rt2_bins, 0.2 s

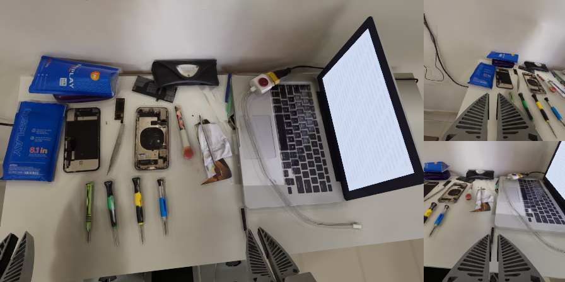R 358 -165 52, 74 5 -67, 7 -100 1, 14. L 387 240 95, 88 -8 -46, 1 -98 17, 17. Camera 369 -2 609, 32 -16 -93, -10 -99 13

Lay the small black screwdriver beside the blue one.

0 128 128 128 128 128 128 222 128 128 128 128 128 128 217
